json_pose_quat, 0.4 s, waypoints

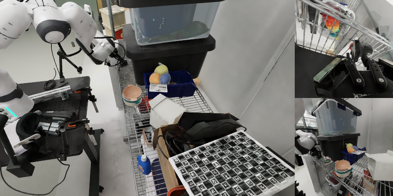R 564 454 52, 45 31 -84, -56 83 -1, 36. Camera 613 -675 776, 9 69 -72, 99 -13 0
{"arm": {"position": [0.564, 0.454, 0.052], "rotation": [0.274, -0.284, 0.915, 0.082], "gripper": 0.036}}

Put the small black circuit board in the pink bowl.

{"arm": {"position": [0.570, 0.460, 0.043], "rotation": [0.279, -0.272, 0.918, 0.078], "gripper": 0.000}}
